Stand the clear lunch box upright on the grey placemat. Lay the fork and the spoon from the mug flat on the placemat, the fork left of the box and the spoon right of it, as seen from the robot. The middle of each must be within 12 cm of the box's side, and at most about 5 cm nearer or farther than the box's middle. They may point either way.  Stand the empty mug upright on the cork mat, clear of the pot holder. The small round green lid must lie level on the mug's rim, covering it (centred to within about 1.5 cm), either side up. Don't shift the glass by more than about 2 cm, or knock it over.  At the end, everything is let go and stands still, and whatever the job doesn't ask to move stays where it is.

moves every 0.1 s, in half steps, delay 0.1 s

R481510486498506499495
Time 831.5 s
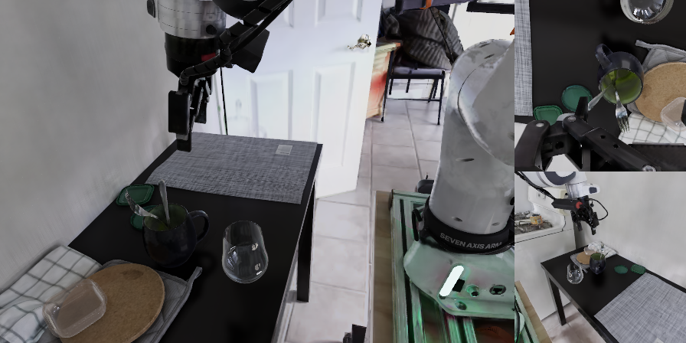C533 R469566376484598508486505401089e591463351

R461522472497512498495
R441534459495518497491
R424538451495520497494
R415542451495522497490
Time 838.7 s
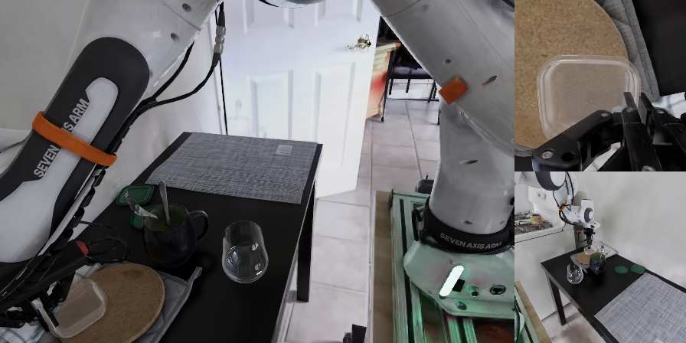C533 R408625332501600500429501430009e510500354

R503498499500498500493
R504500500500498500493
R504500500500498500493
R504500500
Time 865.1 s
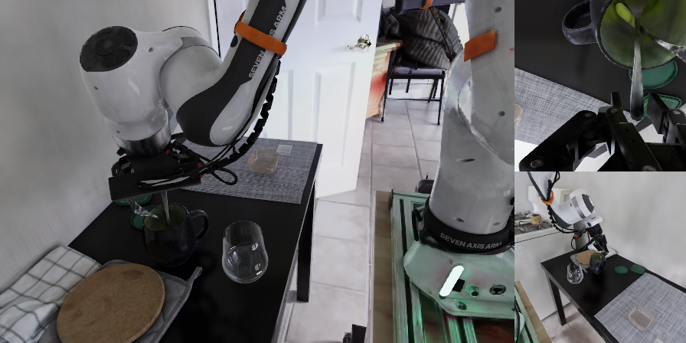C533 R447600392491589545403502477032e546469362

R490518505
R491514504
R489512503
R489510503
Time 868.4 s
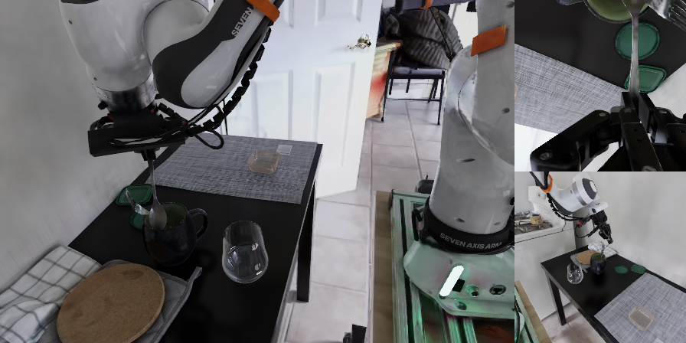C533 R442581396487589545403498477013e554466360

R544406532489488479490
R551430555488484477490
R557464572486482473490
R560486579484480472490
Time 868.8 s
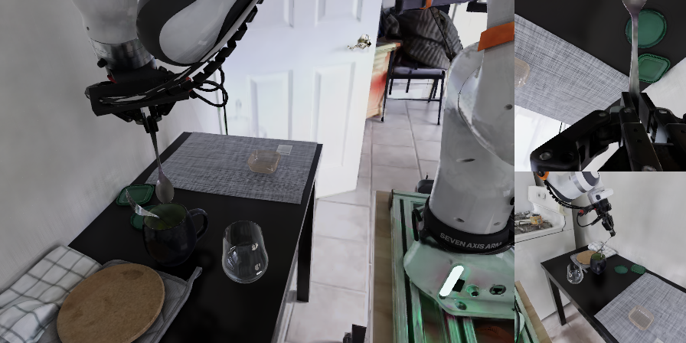C533 R445570402492591542404504471013e560464360

R556498577483480473490
R551502573483478473490
R546508570482478475490
R543512568481478474490
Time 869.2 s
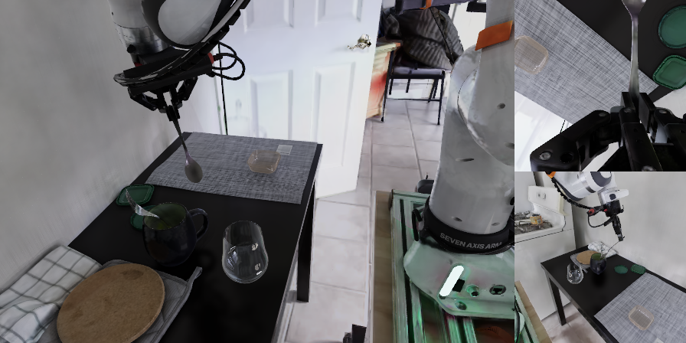C533 R453571416499593536409514462013e560464362

R541514567481478474490
R539516566478478475490
R537518567478478475490
R537518567477478477490
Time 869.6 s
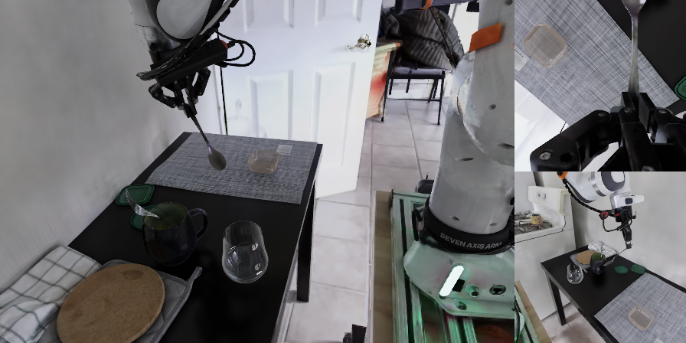C533 R459576429507595530415521452013e557466366

R535520566477478477490
R533522565476478478490
R533522562475478480490
R533524562475478480490
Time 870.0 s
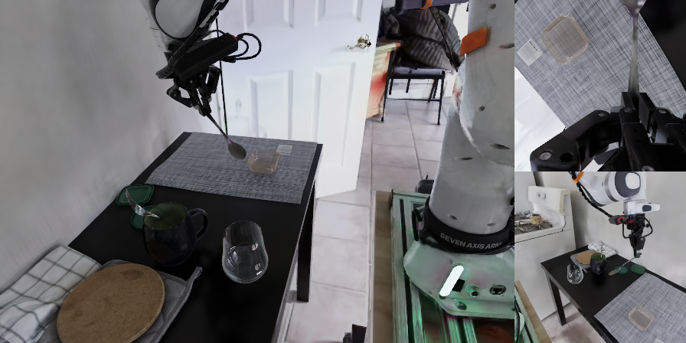C533 R465581441515596524423526442013e551468371

R533526562475478480490
R531526561474478482490
R530528558473480483490
R530528558471480482490
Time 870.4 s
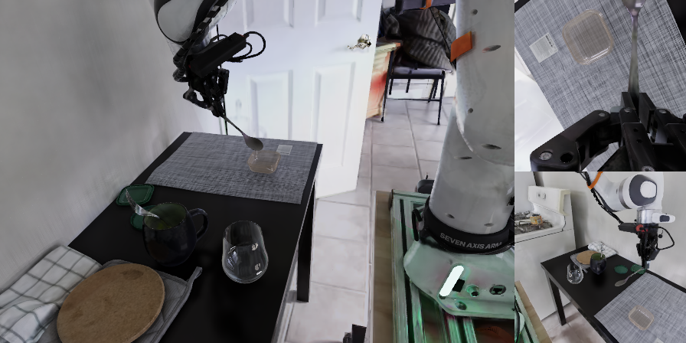C533 R471587453522596518432528432013e545472377

R530530558471480482490
R528532557470478484490
R527534556469478486490
R526536553469480486490
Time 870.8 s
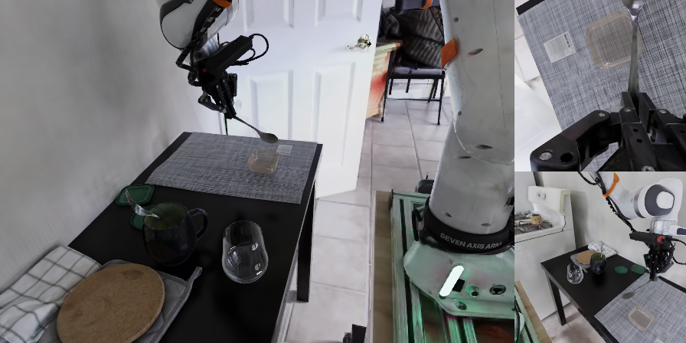C533 R478594464530595511442527423013e539478384

R526538553470480488490
R525540551470480488490
R525544548467482489490
R526544546467482489490
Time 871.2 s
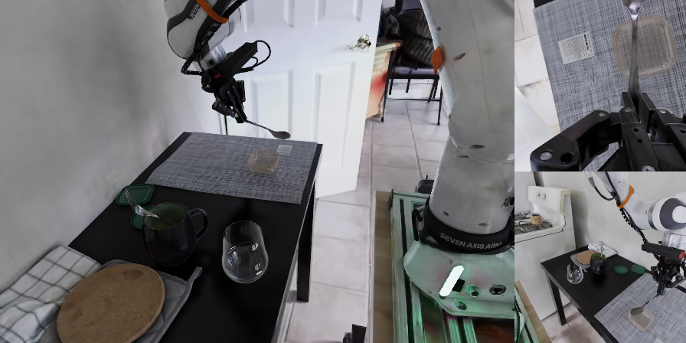C533 R485603474538592505453523415013e534486393

R522548544467482489490
R520552540466482491490
R517558534465482493490
R513560529466484494490
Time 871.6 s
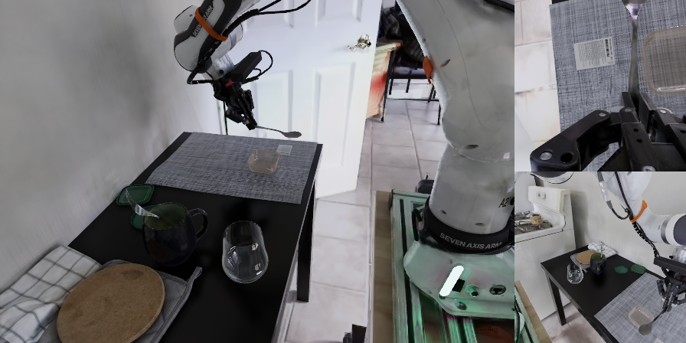C533 R492612482546589498463517409013e530496401

R501540517473488498490
R495536509474490501490
R490530501474492501490
R488526497474492501490
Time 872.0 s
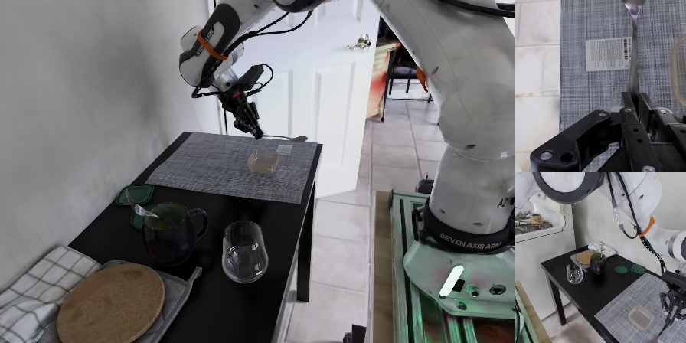C533 R496623487551586493470510405013e527507407

R487518494477496503490
R484516492482498506490
R482510491487500506490
R481506489487502506490
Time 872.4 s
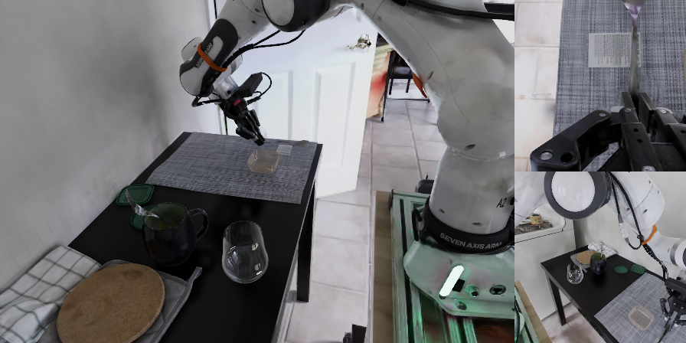C533 R497629488554584491474506404013e526514410

R482502487489502507490
R482500487488502509490
R482500487488504509490
R482496487488504509490
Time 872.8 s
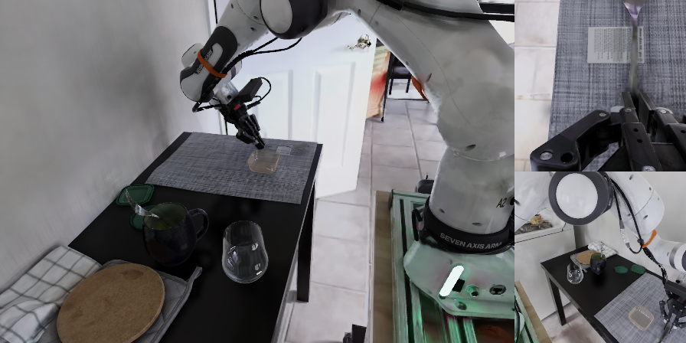C533 R497632488554583491475506403013e525517411

R482494487489504510490
R481490486489504510490
R481488486489504510490
R481490486489504510490
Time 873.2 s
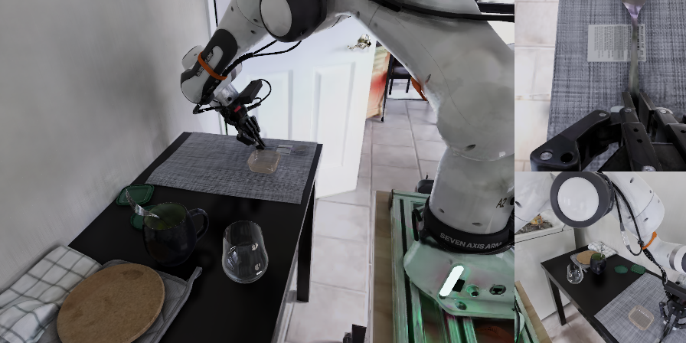C533 R497633488554583490475506403013e525518411

R481490486489504510490
R481492486489504510490
R481492486489504510517
R481492486489504510517
R481492486489504510517
R482492484489504510508
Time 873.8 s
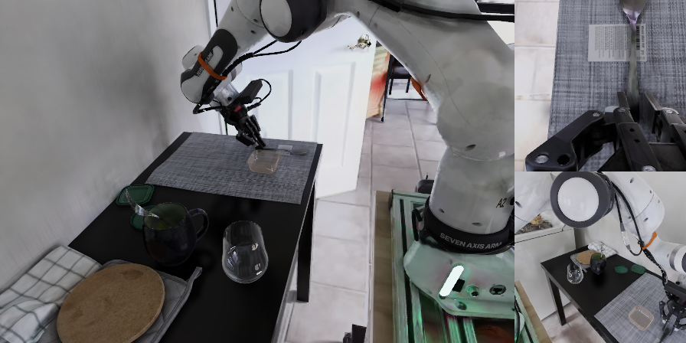C533 R497633488554584490474505403026e525518411

R483492485490502508500
R490490489492502505500
R494490491493502503500
R497490493
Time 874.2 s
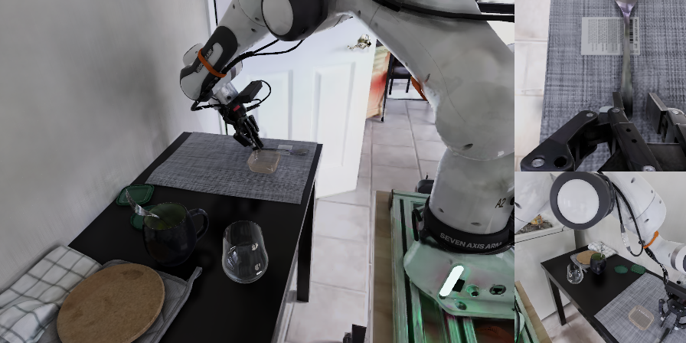C533 R495633487551585487473501404030e526518412

R499492497
R500494500
hold
hold
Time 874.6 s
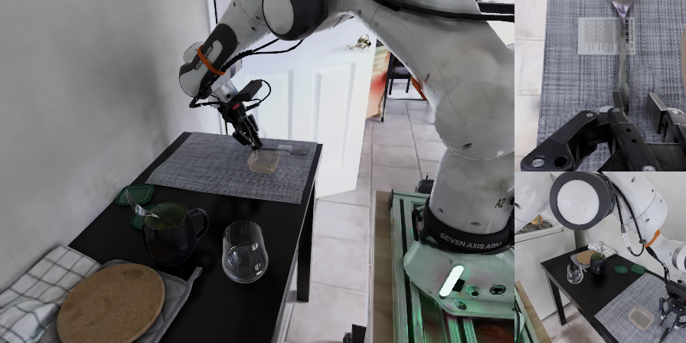C533 R495632486550585485473499404030e526518412

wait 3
R493472493501498503500
R483444485500496507500
R472426464501494514500
R468418441501494522500
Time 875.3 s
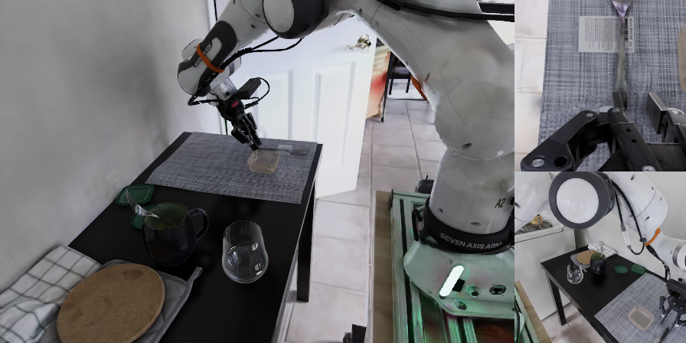C533 R493630486549586486474499404030e526516412

R470424419500492523506
R472434408502492527506
R475446403502490527507
R479452400503490525500
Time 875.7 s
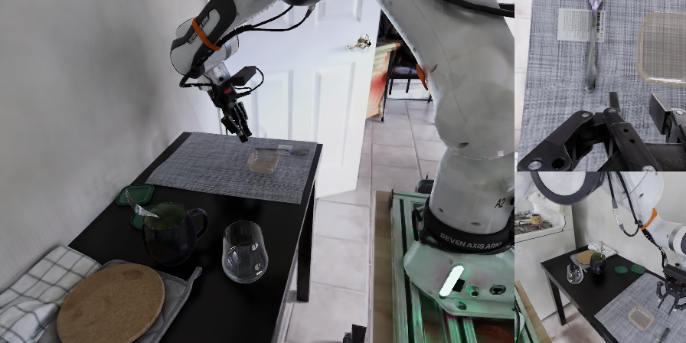C533 R485619479540591486477495403036e530504407

R481458397505490526500
R481464397505490526500
R479468396505490526500
R480472394505490526500
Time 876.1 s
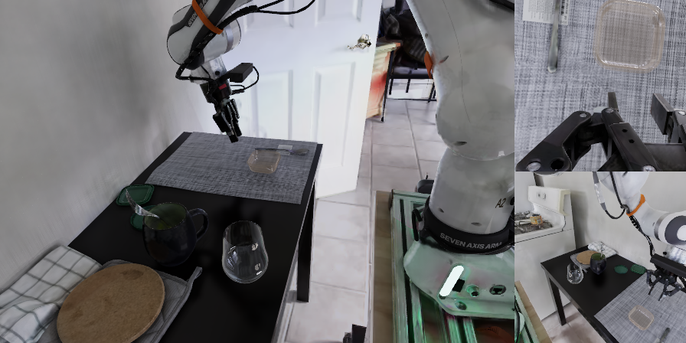C533 R478613466529595488481493402039e534491400

R482474395507492527507
R482476395507492527507
R484476396507492527507
R484476396507490527500
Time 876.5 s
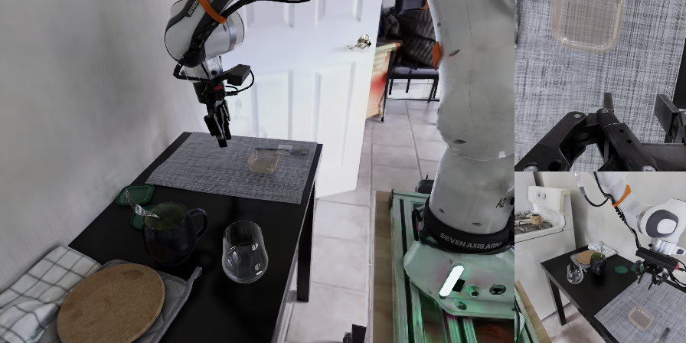C533 R472609453517598490486492401046e539483392

R485474397507490527505
R485474397508490529500
R486472400508492529500
R486472400508492529500
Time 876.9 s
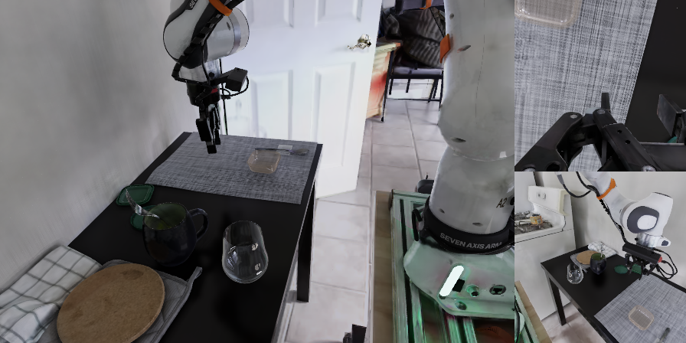C533 R466606439505599491492492401051e544476385

R488472401509492527500
R487472403509492527500
R487472403509492527507
R486472405509492527507
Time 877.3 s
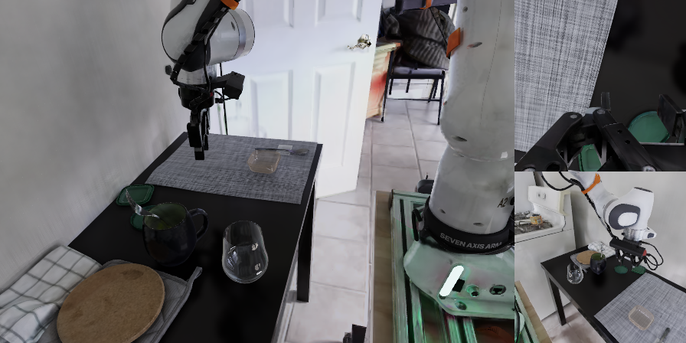C533 R460602426493599493497493400052e549471378

R487472406511492528505
R488472408512492526500
R488474408512492526500
R489474411512492526500
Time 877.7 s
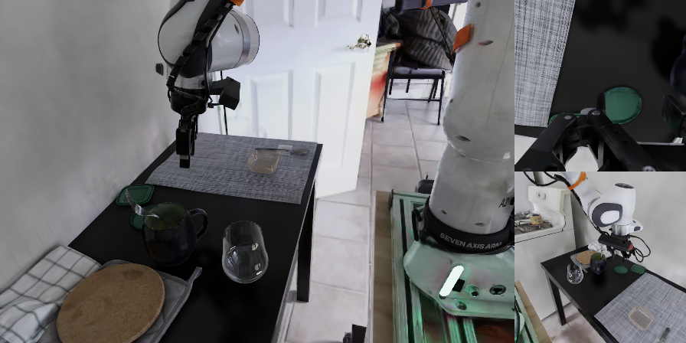C533 R454598412481598495502495400058e553468371

R488474413512492526500
R487474415514492527500
R487474417514492527500
R487476417514492527500
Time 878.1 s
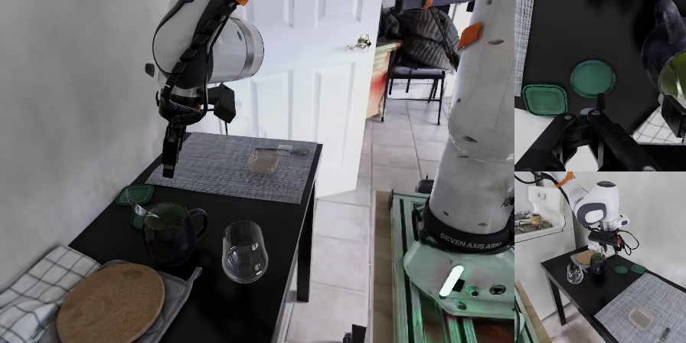C533 R448595398469595497506498400058e555466366

R499482443512496519500
R500484453511496516500
R502486462511498516500
R499488464511498516500
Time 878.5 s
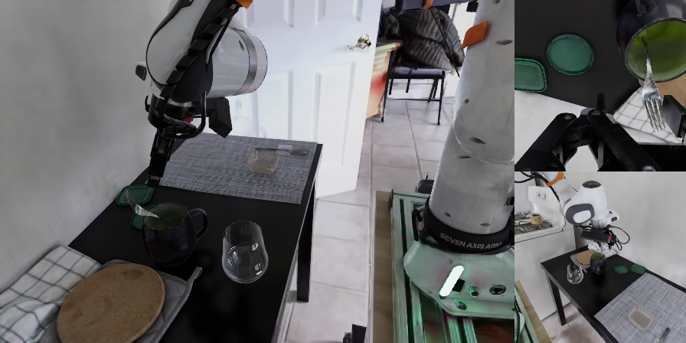C533 R443592387460592498510502400058e556465362

R503490472511498513500
R505496477510498511500
R505500484510498511500
R505502489511500509500
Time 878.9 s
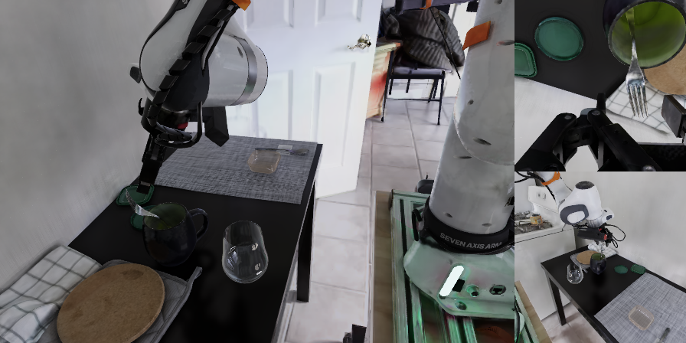C533 R441591382455589498511504401058e556465360

R505506489511500509500
R503510490509500508500
R503512490507500507500
R502512492507500507500
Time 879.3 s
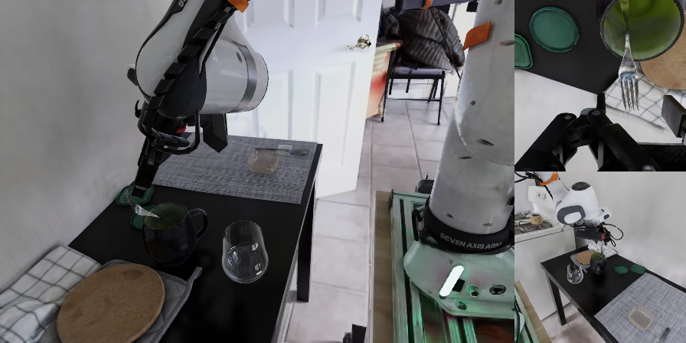C533 R439590379452588499512506401058e556466359

R502510497509500505500
R503508502509500505500
R504506505509502505500
R506504509507502504500
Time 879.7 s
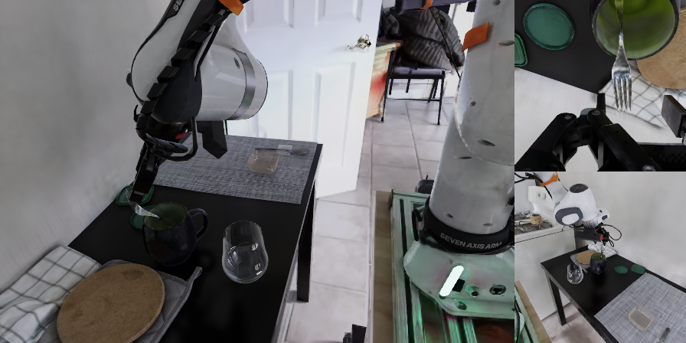C533 R439591377451587499512506401058e554466359

R505504510507502504500
R507502511508502502500
R505502510508500502500
R506504509506500501500
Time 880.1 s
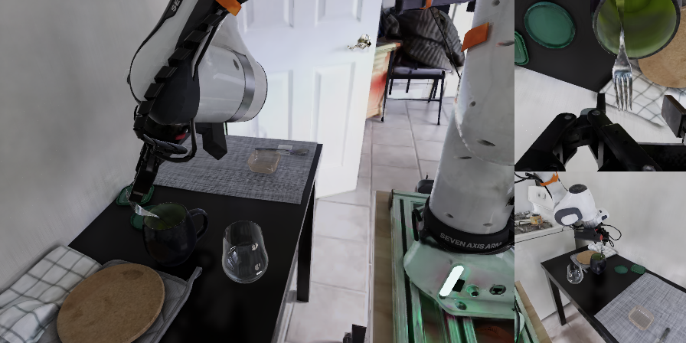C533 R438591377450586500512507401058e554466359

R510506506
R509504505
R507502504
R503500502
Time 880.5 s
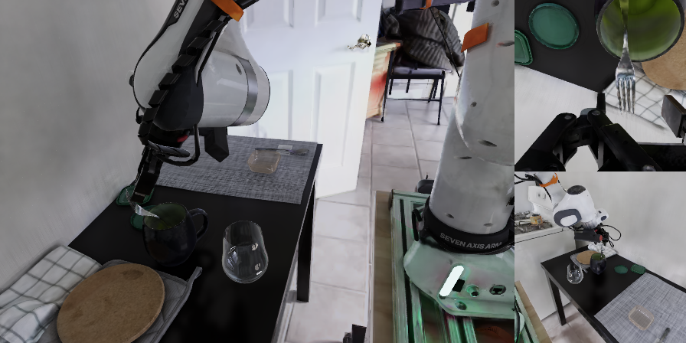C533 R439592378449586502511509401058e554466360

hold
hold
hold
R490516501501496503500
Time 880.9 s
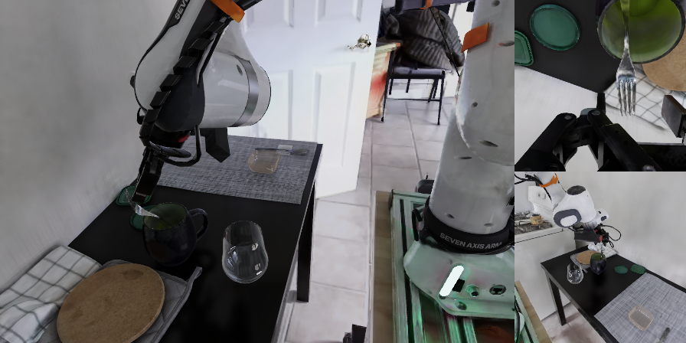C533 R439592378449586502512510401058e553466360

R483530501500494504500
R474540501499494506500
R468536502497496505500
R461532502495498504500
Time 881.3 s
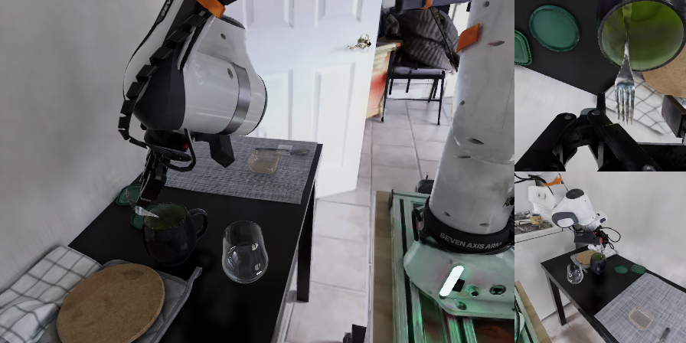C533 R440595378448586503515512402058e551467361

R461528502495500504500
R462524500493502503500
R464520497493502503500
R467516496493504503500
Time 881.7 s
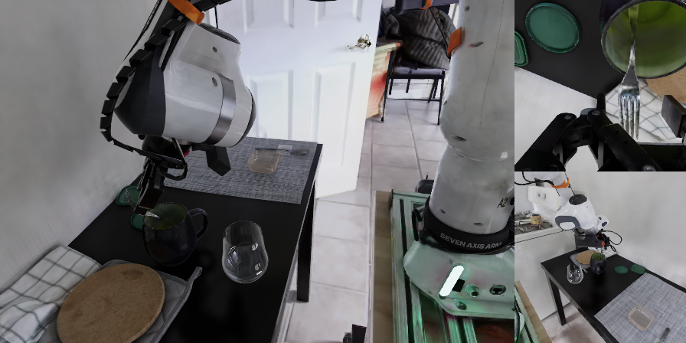C533 R438600379448585502517513402058e545470367

R469514497495504504500
R472510497495502504500
R474508496495502504500
R477506500493502503500
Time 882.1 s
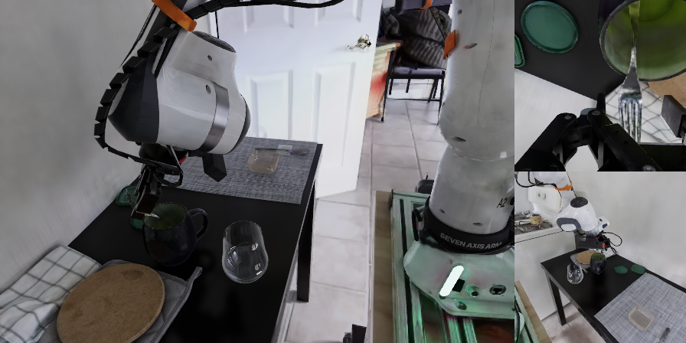C533 R436602378448585502516512402058e542472370

R478502501495502501500
R478500501
R479498499
R480498495495502501460
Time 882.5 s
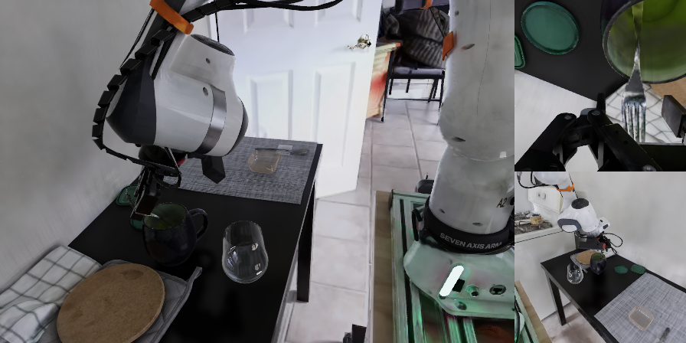C533 R435603379448585502516512402058e541473371

R481498493493502503460
R484498492493502503460e493506515
R485500493495502501460
R491500499496502502464
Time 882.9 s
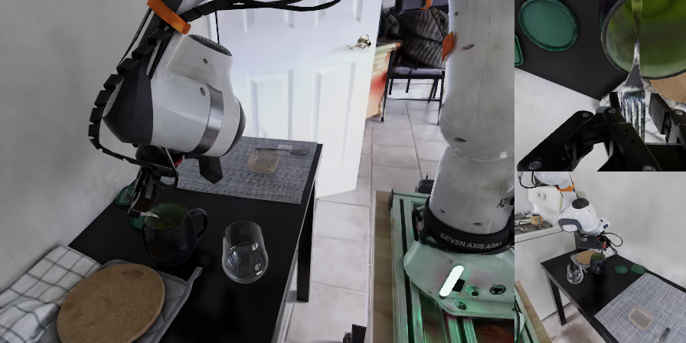C533 R434603378447585502516512402031e541473372

R496500500497502501474
R498500499497502501477
R498500499500500500477
R499502497500500500477
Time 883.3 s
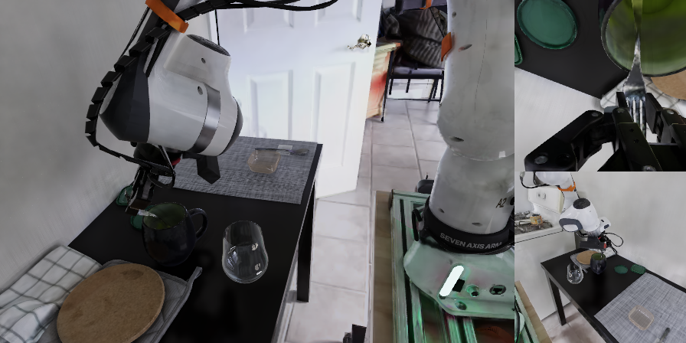C533 R433603379447585501515511402023e540474373

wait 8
R499482497
R499462495
R499430490
R499396483
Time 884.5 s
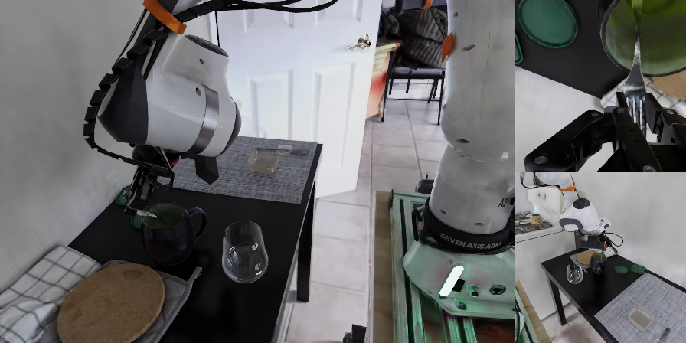C533 R432603378447585502516511402023e541473370

R500352477
R514328473
R535326484494506494490
R553334497493508489490
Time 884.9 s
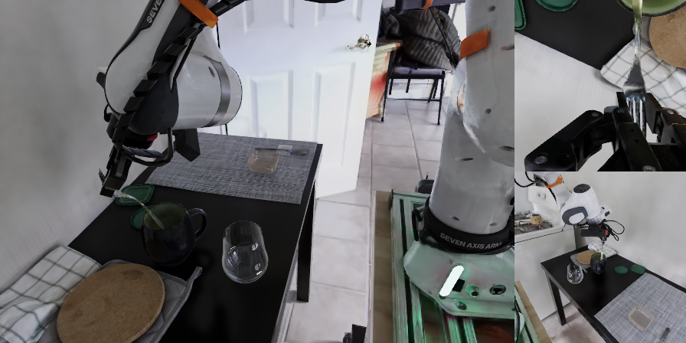C533 R425586375445584501517512402023e549468361

R570388531493512481490
R580440558492512474490
R580490577492514471490
R575518588493514470490
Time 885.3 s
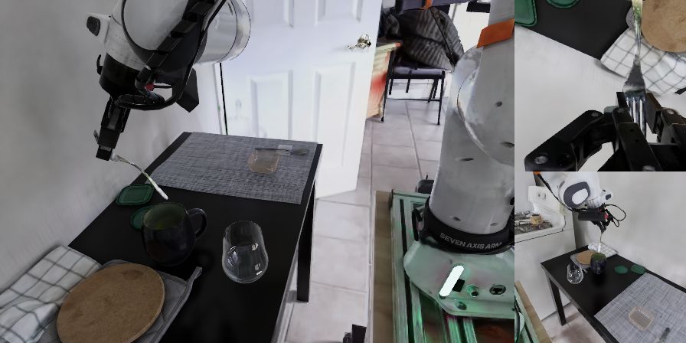C533 R431570377451587499515507401023e563464357

R567530586493514470490
R562532582493512470490
R555534578493514470490
R554538577493514470490
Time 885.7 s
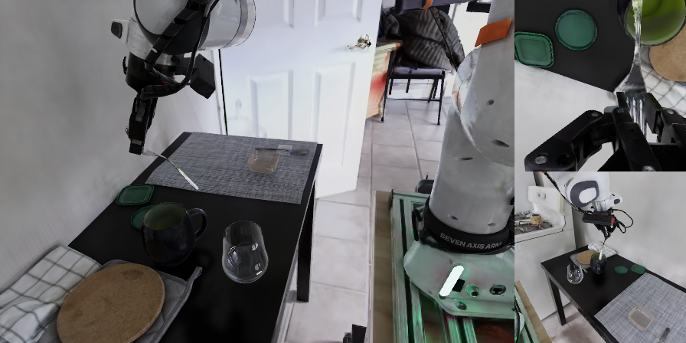C533 R440576389463593498510502401023e564464359

R551540578493514470490
R551542578493514470490
R551542578493514470490
R551542578495514469490
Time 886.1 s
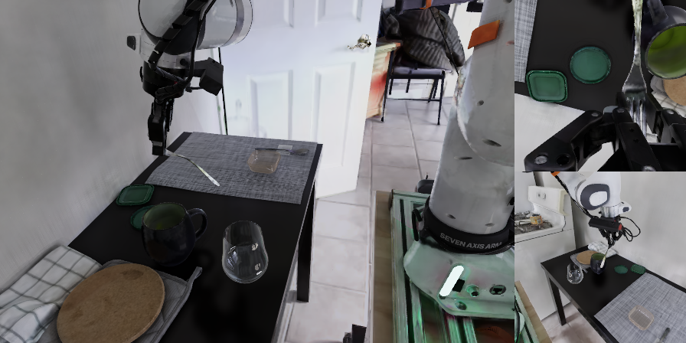C533 R447584400475597496505497400023e559465363

R551542578495514469490
R549542577495514469490
R549542577495516469490
R549542577496516467490
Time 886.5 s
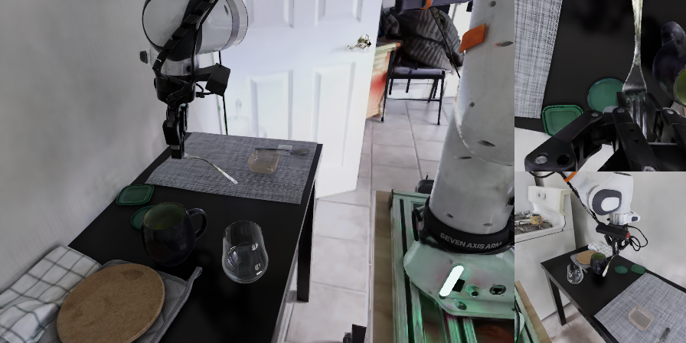C533 R453592410488599494499494400023e553467369

R549542577496516467490
R549542577499516467490
R549544577499516467490
R549544577499516467490
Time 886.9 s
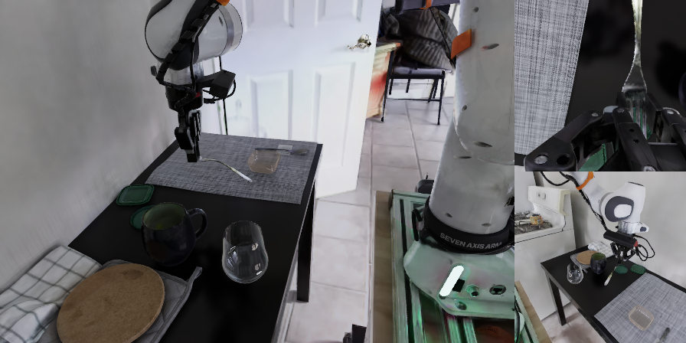C533 R459601419501600493492493401023e546471375

R549544577499516467490
R548544579499516467490
R549546577501514468490
R548546576502514466490
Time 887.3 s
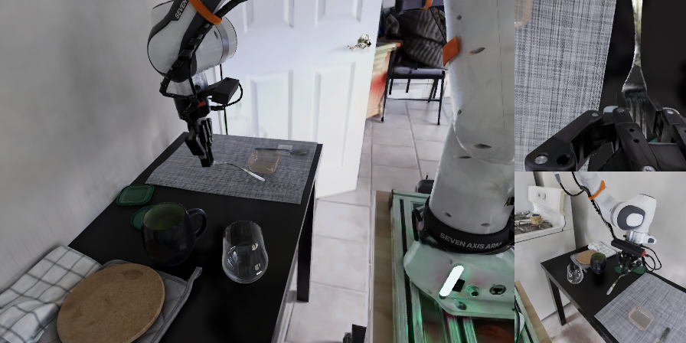C533 R465610429514599491486493401023e539477381

R547550573502514466490
R543550571502516466490
R534530556504512474490
R528528550504512474490
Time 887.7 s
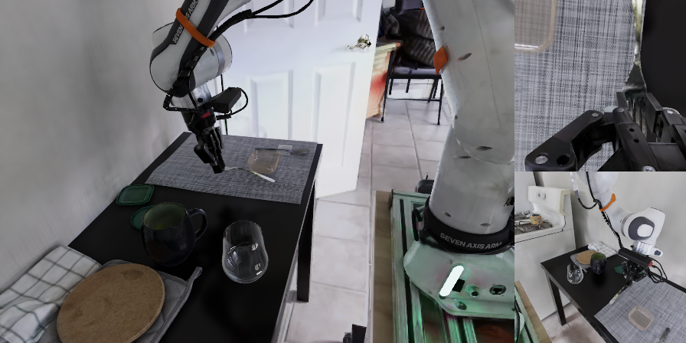C533 R470620437526596489480494402023e532485387

R526522542506510475490
R525518539506510475490
R523508535505510480490
R520506529505508484490
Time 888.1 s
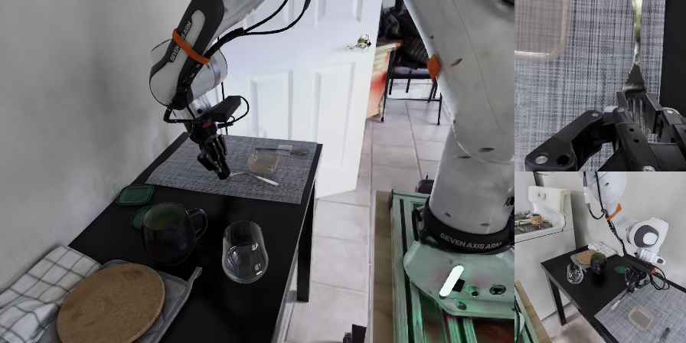C533 R472628441533594488477496403023e526492391

R518502525504506486490
R518498520506506487490
R517496518506506487490
R517494518506506487490
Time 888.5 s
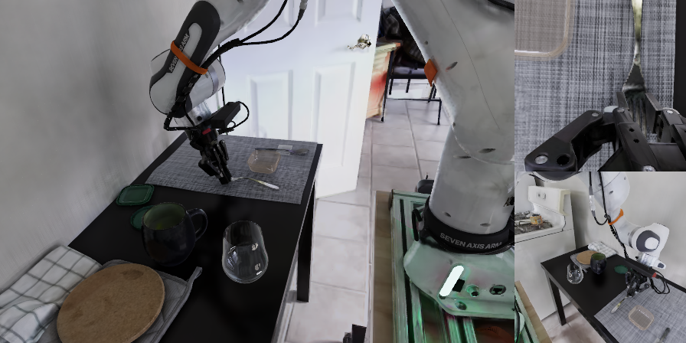C533 R472632442535593487476496403023e524496392

R517492518506506487490
R517486518505504489490
R517486518506504490490
R517488518506504490490
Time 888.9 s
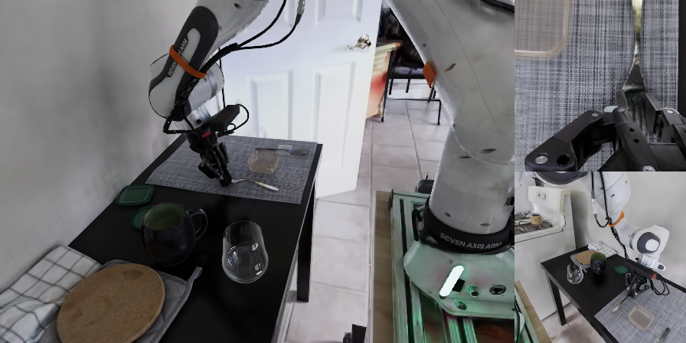C533 R472634442537592487475496403023e523497393

R517488518506504490490
R517490518506504490490
R517490518505504491490
R517492518507504493490
R517492518507504493517
